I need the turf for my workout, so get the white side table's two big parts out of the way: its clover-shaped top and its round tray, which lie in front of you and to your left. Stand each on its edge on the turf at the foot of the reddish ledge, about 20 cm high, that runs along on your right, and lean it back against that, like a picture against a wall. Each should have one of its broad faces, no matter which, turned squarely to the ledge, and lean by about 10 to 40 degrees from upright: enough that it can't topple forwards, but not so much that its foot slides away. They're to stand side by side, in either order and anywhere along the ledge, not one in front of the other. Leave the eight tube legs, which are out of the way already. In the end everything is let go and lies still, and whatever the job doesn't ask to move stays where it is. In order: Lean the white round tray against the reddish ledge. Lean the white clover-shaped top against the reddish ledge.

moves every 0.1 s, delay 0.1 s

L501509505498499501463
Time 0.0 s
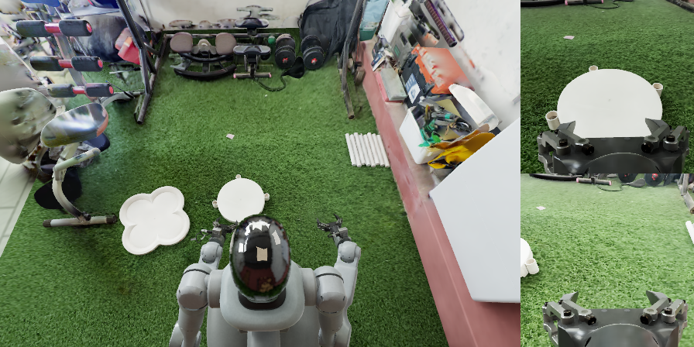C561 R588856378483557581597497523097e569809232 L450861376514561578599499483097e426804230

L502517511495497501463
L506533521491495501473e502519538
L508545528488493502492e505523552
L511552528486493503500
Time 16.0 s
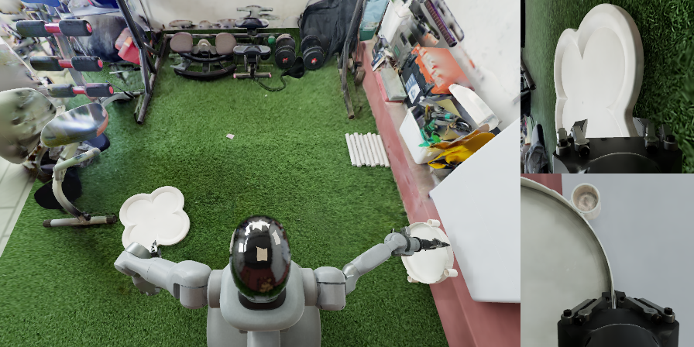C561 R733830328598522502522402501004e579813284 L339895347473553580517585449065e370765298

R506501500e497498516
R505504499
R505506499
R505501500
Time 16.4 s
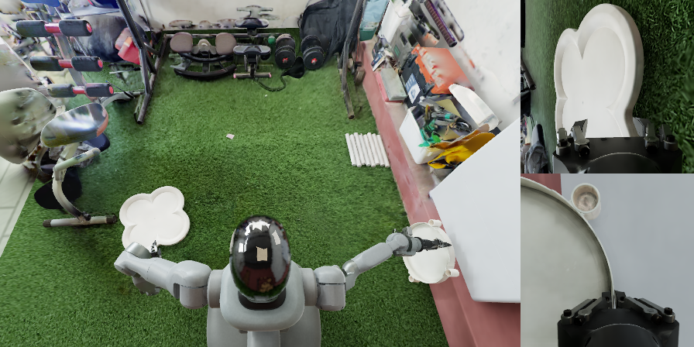C561 R735832328598522502522402501004e579812287 L339895347473553580517585449065e370765298

R503502500
R501505500e497499510
R501505500e496499511
R499508500
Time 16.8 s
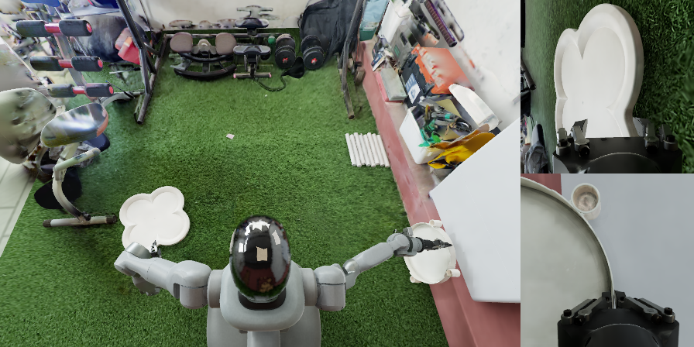C561 R736832328598521503521402501004e579812289 L339895347473553580517585449065e370765298

R499509500
R499507501
R499507501
R499508501
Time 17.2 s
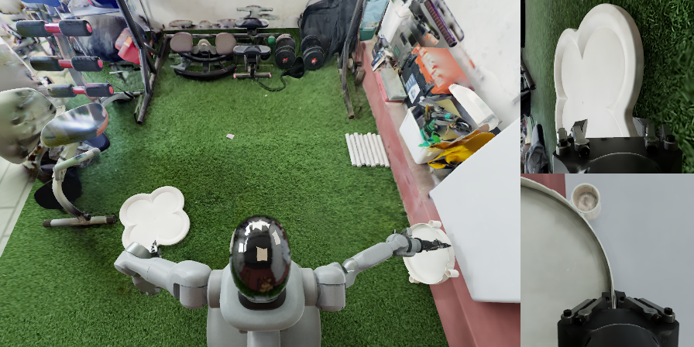C561 R736834328598521502521402501004e579812290 L339895347473553580517585450065e370765298

R500500500500500500496
hold
hold
hold
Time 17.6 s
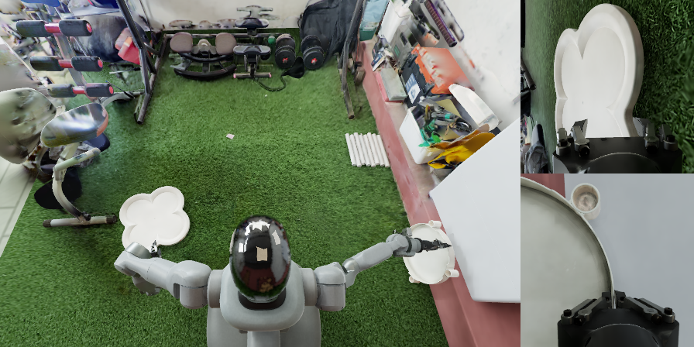C561 R736834328598521502521402501004e580811290 L339895347473553580517585450065e370765298

R504502501
R507502501500500502496
R508503501500500503496
R508502501500500503496
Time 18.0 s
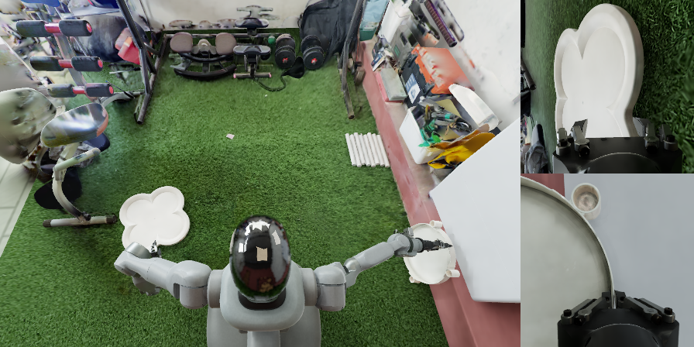C561 R738834328597522502522403501004e581811291 L339895347473553580517585450065e370765298

R508503501500500503496
R507502501500500503496
R506502502e503496509
R503501502500499501536e500497508
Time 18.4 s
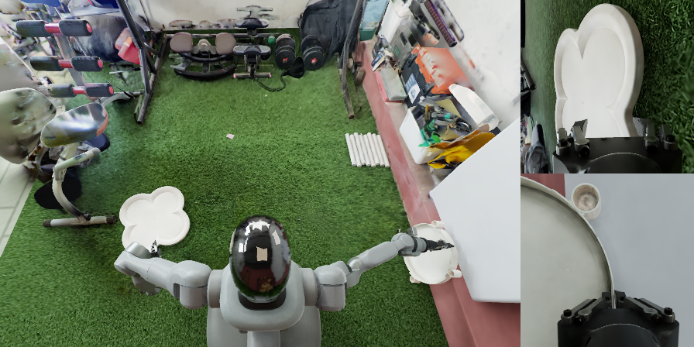C561 R741835328597526502526403502004e584809292 L339895347473553580517585450065e370765298

R501501499501500501536
R500502498500501501529
R499502500500500501510
R499502501
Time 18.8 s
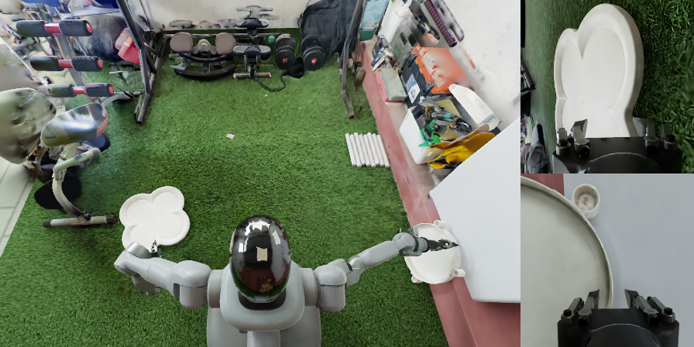C561 R741835328596526502526404501038e584809293 L339895347473553580517585450065e370765298

hold
R499502500
R499502500
R499502500
hold
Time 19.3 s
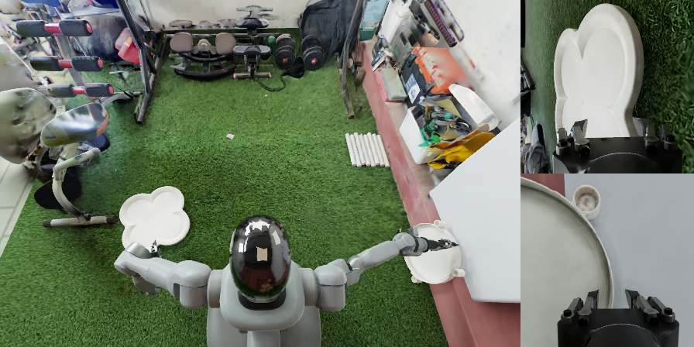C561 R741835328596527502527404501038e584809293 L339895347473553580517585450065e370766298

hold
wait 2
R495499500 L500510502
R489497500 L500521503
R481495500 L499525509
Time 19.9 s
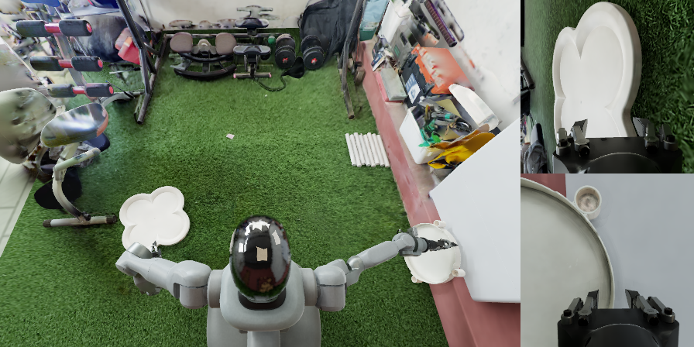C561 R739835328596527502527404501038e581810293 L340899348473553580517585449065e372769298

R475492500 L493523514
R468490500 L489512521
R463488500 L489504525
R470490501 L489499521
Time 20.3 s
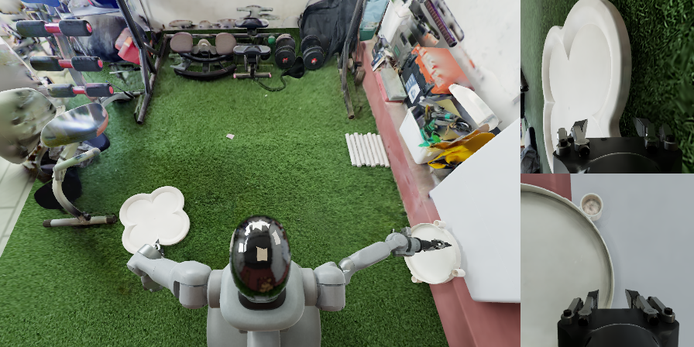C561 R728832327596527502527404501038e573813291 L337906355473554580517584449065e377777299

R478493502 L495499515
R489495501 L497500507501500500460
R496498502 L499500503501500500460
R500498501 L500500500500500500460
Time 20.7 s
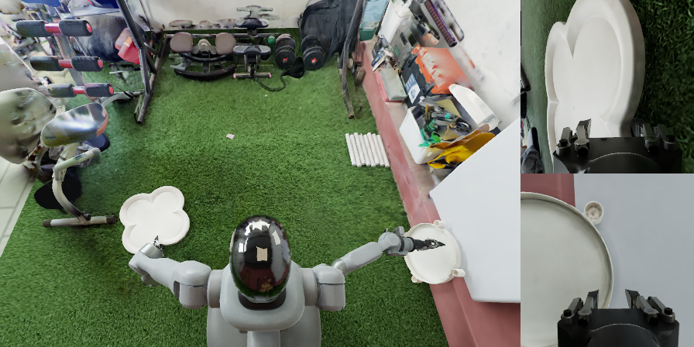C561 R722830327596527502527404501038e566815289 L336906358473553580517585450035e378778300

L498498501501499500465
L498499501500499500469
L498499500500500500469
L499499499500500500469
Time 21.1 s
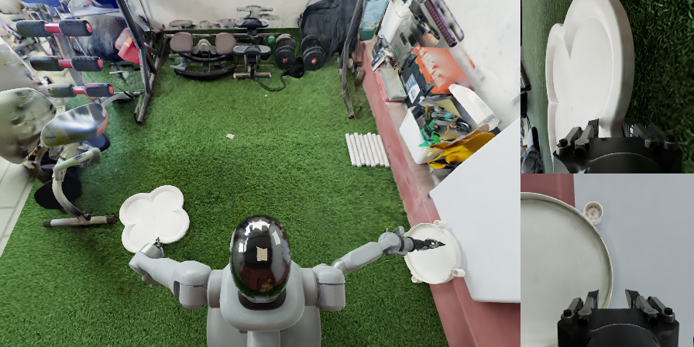C561 R722830327596527502527404501038e566815289 L336906359473553581517585450032e378778300

hold
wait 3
R493496508501497500484 L499494500501500501490
R485493516502493501484 L498488501
R469488530503486503488 L498473504504500501490
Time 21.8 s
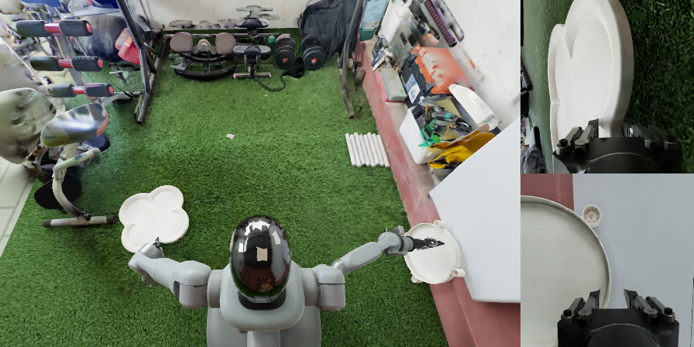C561 R720828331596527507527404501026e565816286 L336903358473552581516585451031e376775300

R458482539504481504500e487508465 L498460506507500502490
R453477544504479503500e493507458 L498454506508499502473
R453475545504478502500 L499453506508499502476
R452476546504478503500 L500450505506499502478
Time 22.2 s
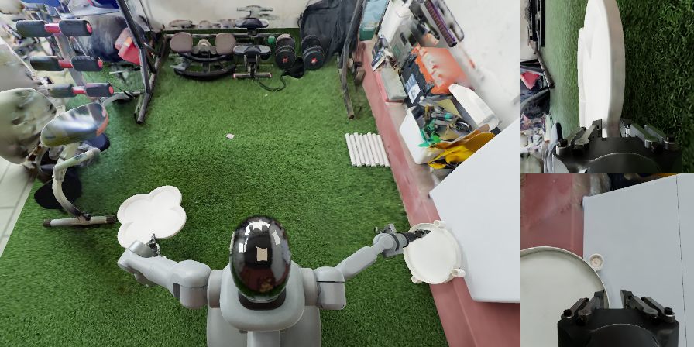C561 R702821349588532537532405505022e562818274 L334885361471542586513591460020e370763298

R453477543504479504500e511500467 L501448504505499501480e478457478
R454477543505480504500e520498464 L507446505505499498482e478453470
R455474544504479502500 L511443508505499496483
R452475544504478502500 L527451520509499491483
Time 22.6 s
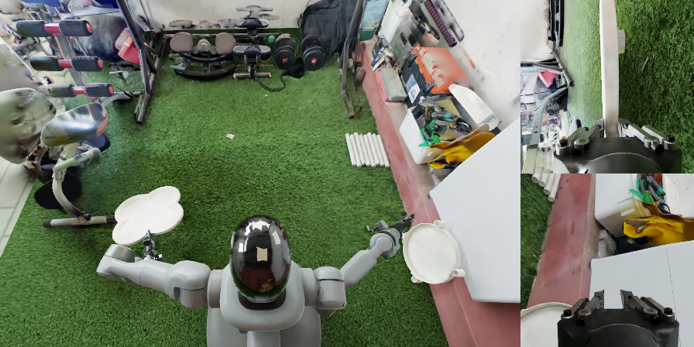C561 R683813367570533563536407509022e565817263 L335864362470538588514592464018e362748291

R452477540504479503500e523494481 L541463527512498486483
R451479537505479503500e528493478 L553472533514499483490
R449479537504478502500 L550471533515498483490
R446482533504479502500 L549473530513498484490
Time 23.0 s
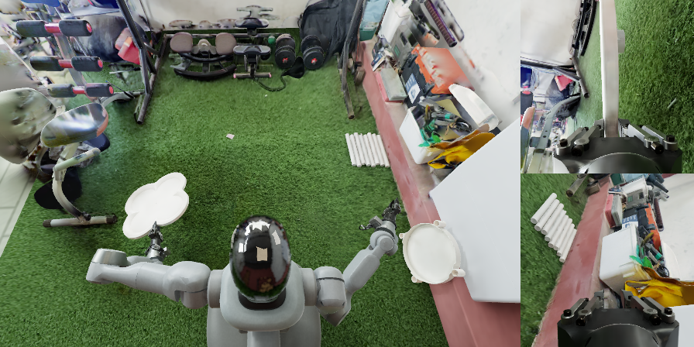C561 R662805384545532584537408515022e572815257 L353852371475530592535592480018e360741287

R445482530506479502500 L552474529512499484490
R442485527506479503500e518493488 L552473527509499484490
R441488523505480503500e521492486 L553473524506498485490e499500495
R438490520505479501500 L555471520503499486490e498496491
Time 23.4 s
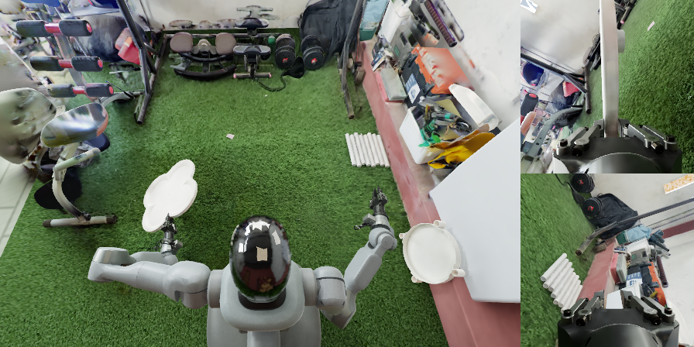C561 R638798396516525595536408518022e577814255 L374843380478525594555583490018e360741287

R436489517506480502500 L555471516501499486490
R437493513506481502500 L555471512497499487490
R436494510507481502500e508496493 L557469511495501487490
R435497506507482502500e508496491 L558468509493501488490
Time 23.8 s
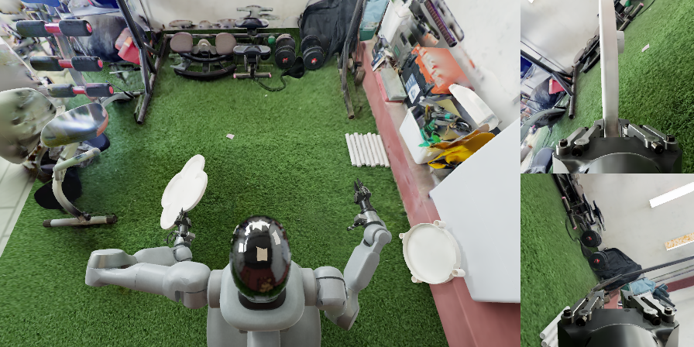C561 R611793403488515598533407518022e580813253 L395835382483536592569571485018e360738284

R434500503506482501500 L558468507491501489490
R433500500506482502500 L560466507491502488490
R434500498507483502500 L559465507491502488490
R434501496507484503500e509496494 L559465507491502489490
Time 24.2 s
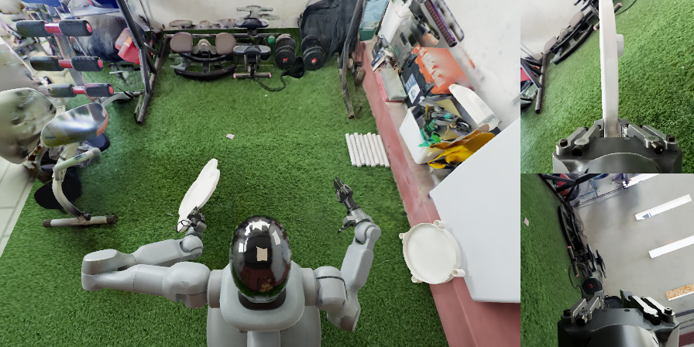C561 R584792403463505593528406517022e581812251 L417826382489555583579556473018e359736284

R433502495507484503500e515494495 L560465508492503489490
R432505494506483501500 L561466508492503489490
R432504494506483501500 L558466508492502490490
R433501495507484502500e512498513 L556466509492502490490e509516534
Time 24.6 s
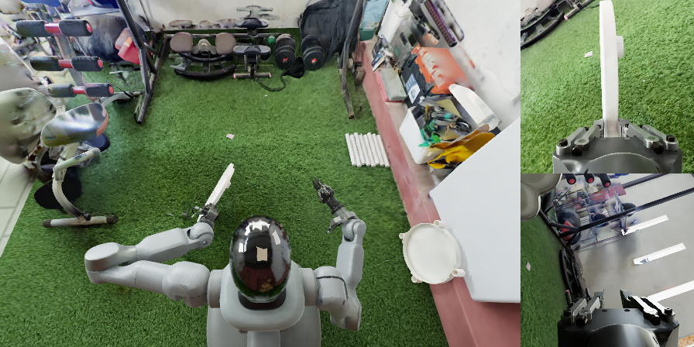C561 R557792402442495581527405513022e584811252 L440817381500570571585537463018e361738292

R433501495507484502500e517496516 L554466509492502490490e512515537
R432505493506482500500 L545471509495501491490
R433503494506483501500 L536475509496501493490
R433502495507484502500e518494533 L522482508497500496490
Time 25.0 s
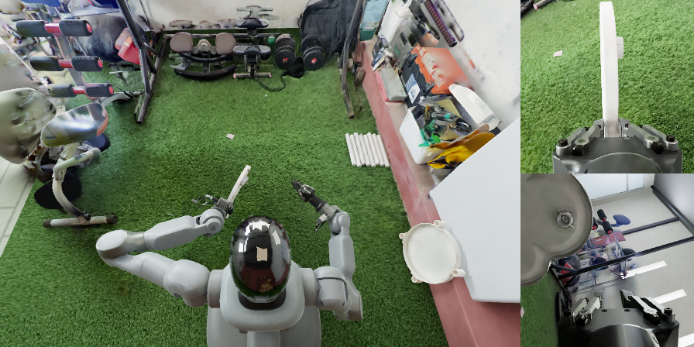C561 R530792400425486564525404509022e588810262 L459808380511579561588521458018e365742304

R432502494507483502500e530487540 L514486508
R439508493505484499500 L505492507e502488510
R446508493504486499500 L503494505e500484505
R463505495503491500500e512490531 L500496504
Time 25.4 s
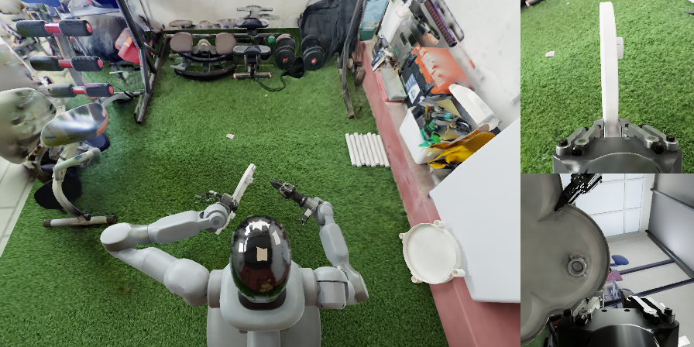C561 R504791399413478545526404504022e595807275 L462806382512579560588519458018e367740309

R477506497501494500500e511490522 L500497503
R490506499500497499500 L501497503
R497503500 L501496504e500495500
L500497503e500494500
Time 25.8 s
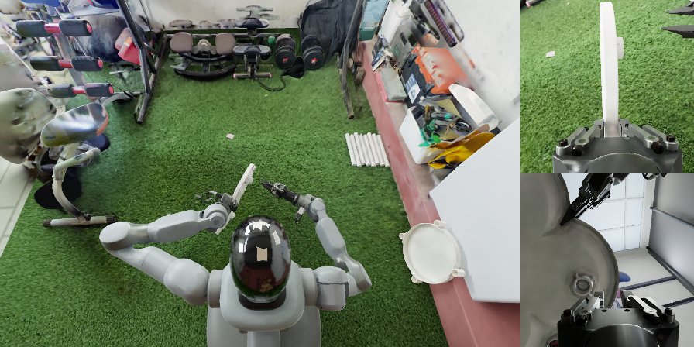C561 R498792398411478540526403504022e598805282 L462805382512579561589520458018e367739310

hold
hold
hold
hold
R493506505496499502500
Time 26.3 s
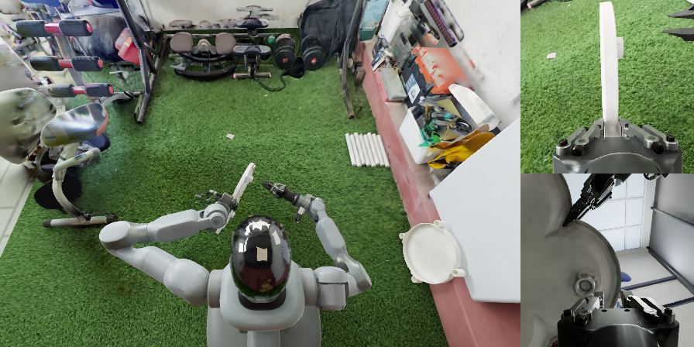C561 R499792398411478540525403504022e597805283 L462805382512578561588520458018e368738310

R485511510492499504500
R477514513490498505500e496497521
R473514514489498505500e497495526
R474512511492498502500
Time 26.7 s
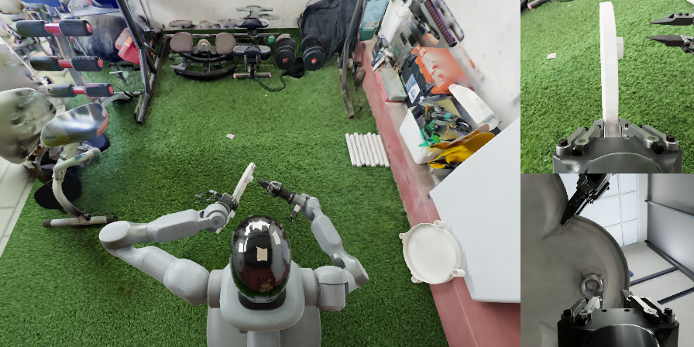C561 R492796404412477542532407517022e595805289 L462805382512578561588520458018e368737310

R475507508495498501500
R477497509e494497519
R479495509e497494520
R484498504
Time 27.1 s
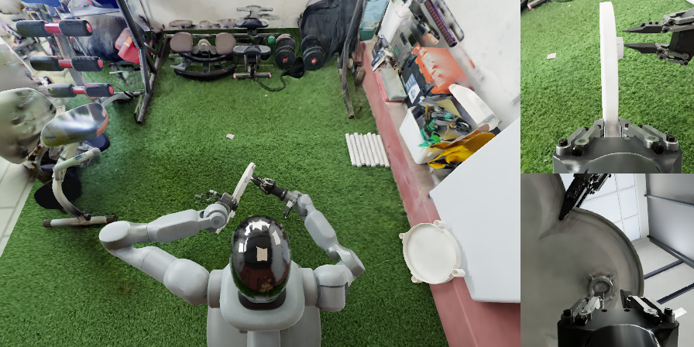C561 R483797408412478542532408521022e593804296 L462805382512578561588520458018e368737310

R488499503
R493498501500500501477
R497498500500500501477e503496505
R498499500500500501486e504496504
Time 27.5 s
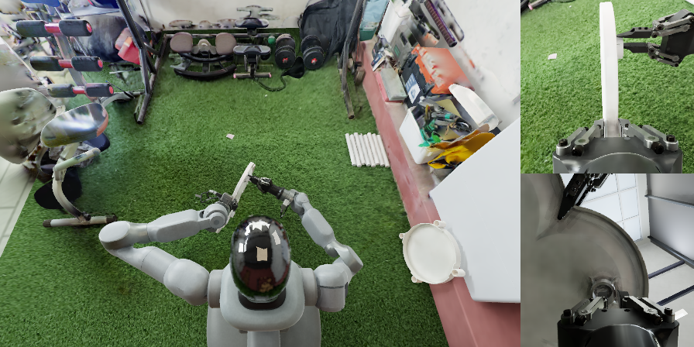C561 R480796409412478542533408521004e592803299 L462805383511578561589520458018e367737310

R498502499
R499501499
R499501499
hold
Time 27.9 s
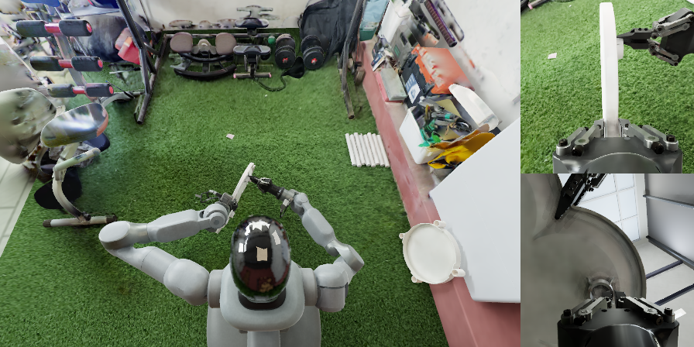C561 R480796409412478542533408521004e593802300 L462805383511578561589520458018e367737310

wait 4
L501500500499500499540
L501500500499500499540
R500498500 L499500501500500500537
R501493502 L498502500500500500518
R502493502 L498502500499500500505
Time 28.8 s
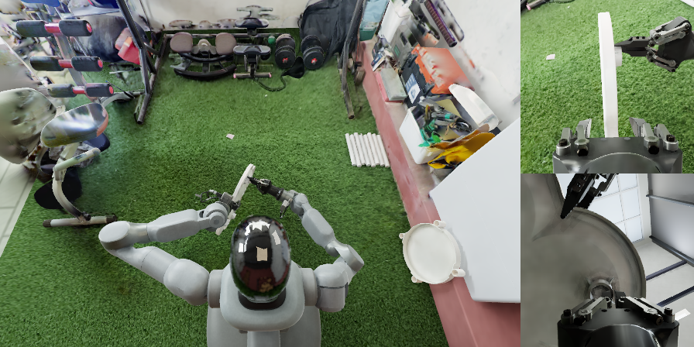C561 R480798408411479541532408522004e593802299 L463804383513578561588519457059e367737310

R501494502 L498502499
R501496501
hold
L499493495
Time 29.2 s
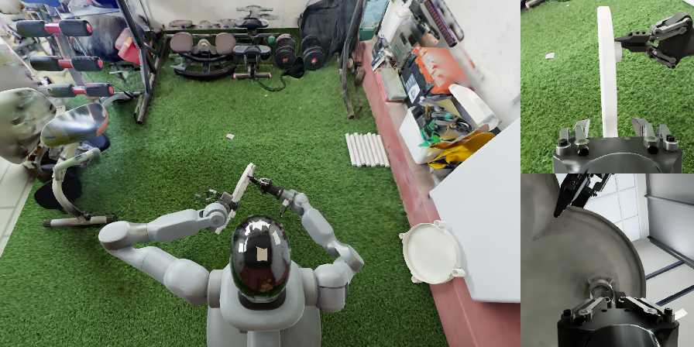C561 R480797409412478541533408521004e593802300 L463805383513579560588519457059e367737309

L498486489
L488478482501498500500
Re509491507 L478475477501496500500
R509500500500503498496e519488501 L465488483501494500500
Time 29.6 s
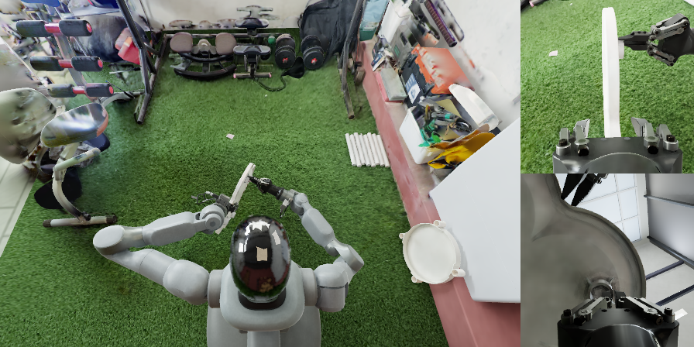C561 R480796409412477542534408521004e595802298 L457798376510579560590519461059e364734301

R517503498500506495496 L456501491501492500500e487492450
R538500497499513493496 L456509493499491500500
R553496497499518490496 L462509494499492500500
R563492497501521488496 L474507496500495500500
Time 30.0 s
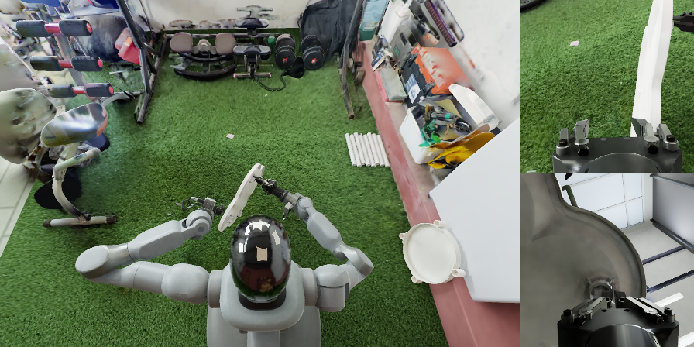C561 R494797409419487558527405517004e605797291 L440799374503578562594519471059e359732285

R564490496501522488496 L483506496500496500500
R563490494501522488496 L493503498
R563490494501521488496 L498501499
R563491495501521488496e524475466
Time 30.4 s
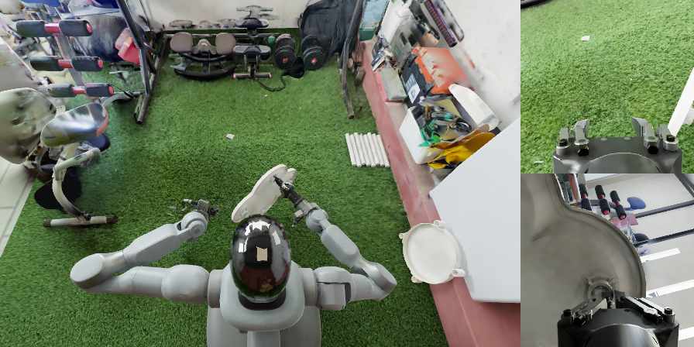C561 R521795407442499581516402511004e619787274 L435800373501578562595519475059e358731279

R564492495501522487496e519477470
R564491495500522488496
R563490495500522488496
R563491493501522488496
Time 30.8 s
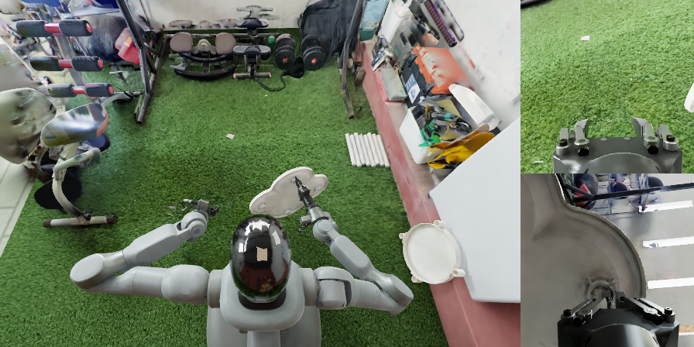C561 R548793405473509596502400510004e625779263 L435800373501578562595519475059e358731279

R563492491500521489496e504490478
R564495489499520489496e500495476
R566492488500521490496
R565493485500521491496
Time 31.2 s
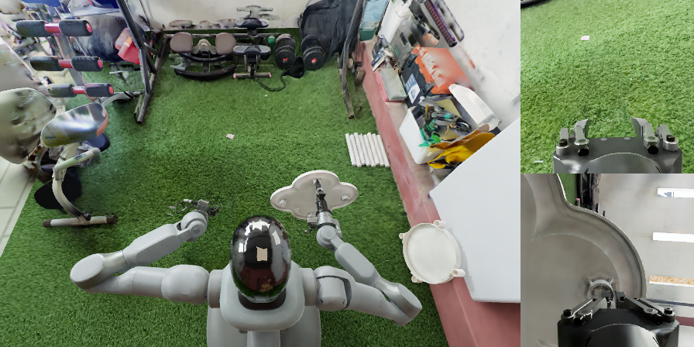C561 R575792400504513599488402513004e624778252 L435801373501578562595519475059e358731279

R566495482500521494496e461537456
R566497479499520495496e463529461
R565498477499520495496
R563498474499518495496
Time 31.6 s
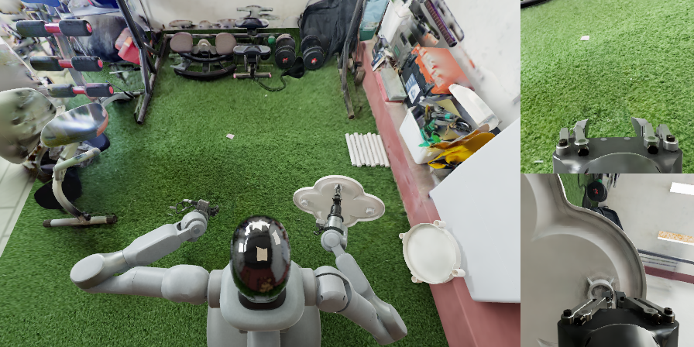C561 R602792391534514593483404521004e611787237 L435801373501578562595519475059e358731279

R560500472499517496496e473511474
R560501469498516496496e471511473
R560503467498516498496
R559504465498515498496
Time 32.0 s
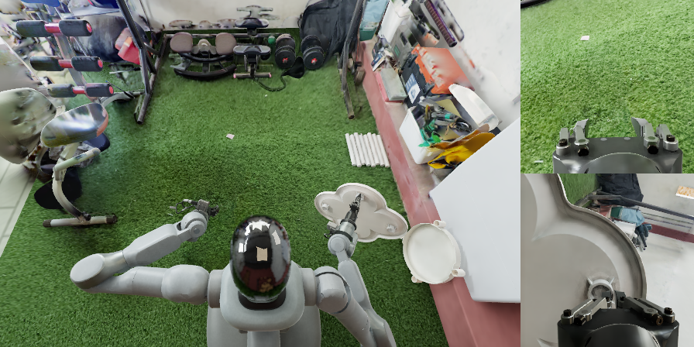C561 R626793377554516582485405528004e601790227 L435801373501578562595519475059e358731279

R557503463498514498496e472506478
R555506461498513499496e464510477
R556507457498513500496
R555508457497512501496
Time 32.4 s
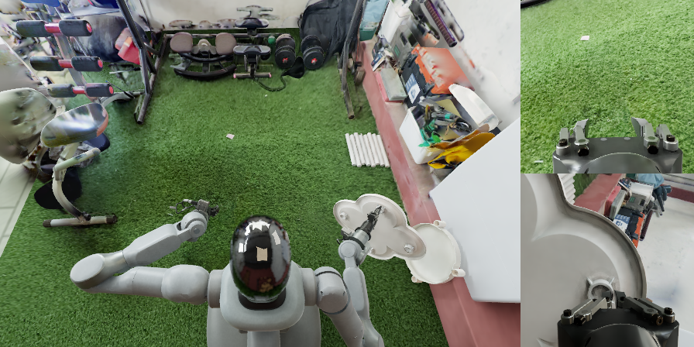C561 R647796361568519571490407535004e591791218 L435801373501578562595519475059e358731279

R554506458498512501496e469508488
R553506457498512500496e464515494
R554509454498513501496
R553509454497512501496
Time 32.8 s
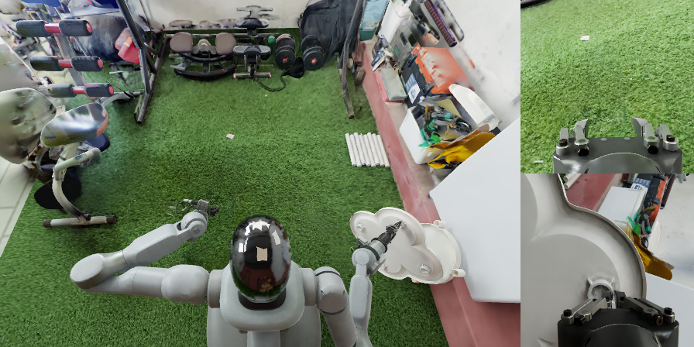C561 R668799343578522558497408539004e581793214 L435801373501578562595519475059e358731279

R552508455497511501496e488505499
R549508453496511500496e486506500
R548508450496512499496
R544508448495511497496
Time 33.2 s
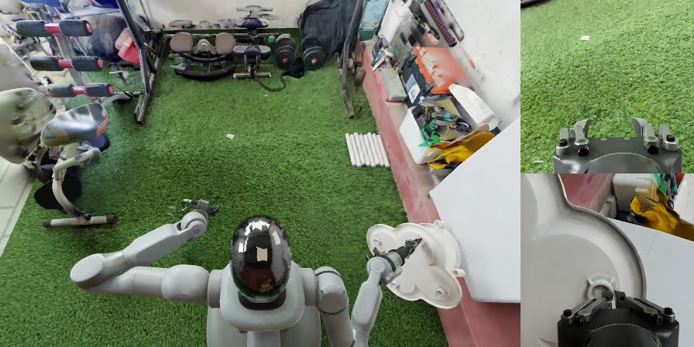C561 R687803323586526544505410544004e576793212 L435801373501578562595519475059e358731279

R541509447495510497496
R536511444494510496496
R534510442493510495496
R530510440492510494496
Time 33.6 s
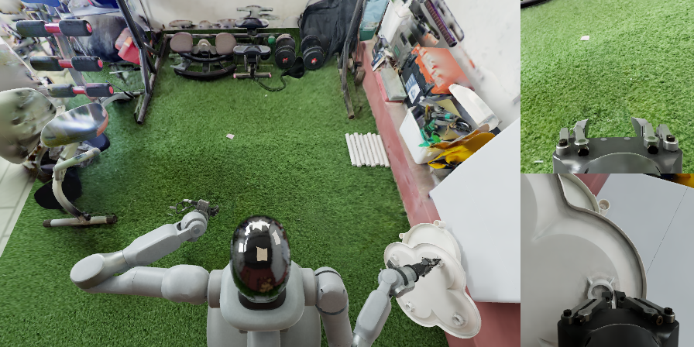C561 R702806300592525529507414551004e574790208 L435801373501578562595519475059e358731279

R527510439491509494496
R524511438491508494496
R522511436490509493496
R521511436490509492496
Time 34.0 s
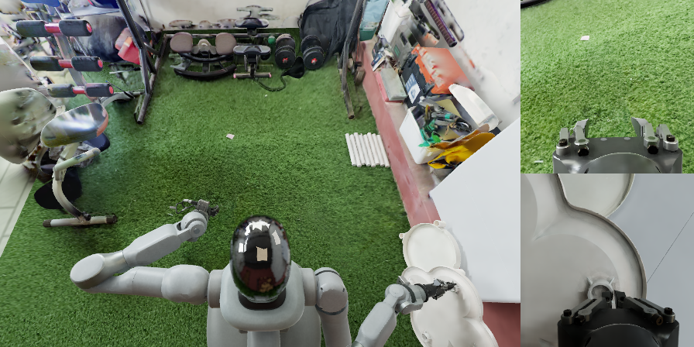C561 R711809274597519514507421561004e570787204 L435801373501578562595519475059e358731279

R521512437490508493496
R526515447492507495496
R531517457493506497496e508508510
R535518479495503499496e519511516
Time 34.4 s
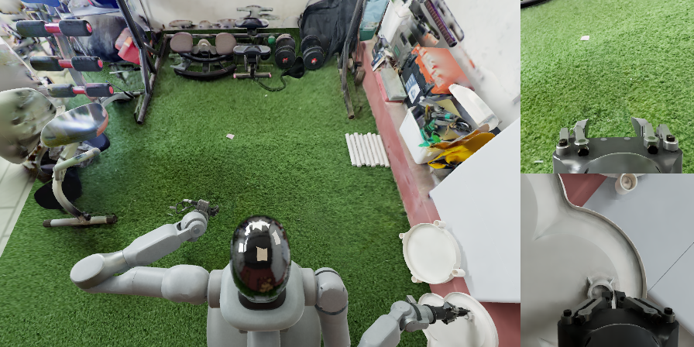C561 R720816251599514502508429570004e571786204 L435801373501578562595519475059e358731279

R537517492498501501496
R535514502
R532511504499500501496
R522509504
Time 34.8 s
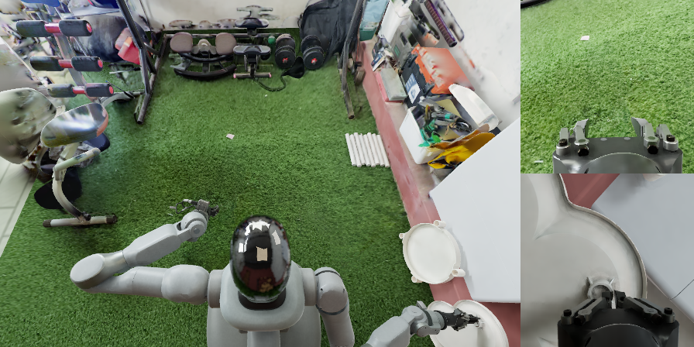C561 R733823248599517501511430570004e578789209 L435801373501578562595519475059e358731279

R515504505500500501496
R507502504
R504498505e501504505
R502498504e500504504
